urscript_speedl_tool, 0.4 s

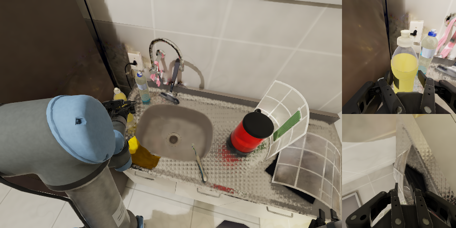R 597 716 13, 52 20 83, -40 92 2, 32. L -251 642 483, -16 42 89, 98 0 17, 71. Camera 792, 0 84 55, 100 0 0

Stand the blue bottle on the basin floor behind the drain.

speedl(in_tool([0.000, 0.000, 0.000, 0.00, 0.00, 0.00]), a=5) # right
rq_move(162) # right
speedl(in_tool([-0.040, 0.007, -0.096, 0.00, 0.00, -0.01]), a=5) # left
rq_move(46) # left
